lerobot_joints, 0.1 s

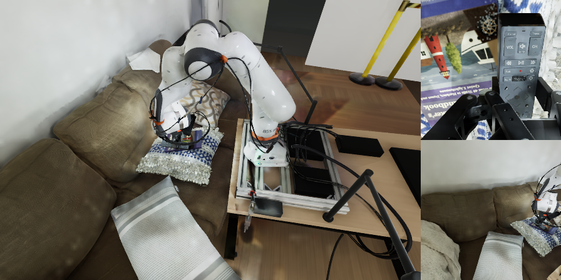R joints 23 40 -20 -135 60 167 -53, 447 -67 201, 1 -3 -100, -1 100 -3, 45. Camera 107 732 1105, 13 -69 -71, -98 -18 0
{"j1.pos": 23.0, "j2.pos": 39.7, "j3.pos": -20.5, "j4.pos": -134.7, "j5.pos": 59.7, "j6.pos": 167.0, "j7.pos": -52.7, "grip.pos": 52}

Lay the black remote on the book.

{"j1.pos": 19.2, "j2.pos": 38.3, "j3.pos": -22.6, "j4.pos": -135.8, "j5.pos": 55.3, "j6.pos": 163.2, "j7.pos": -59.7, "grip.pos": 7}
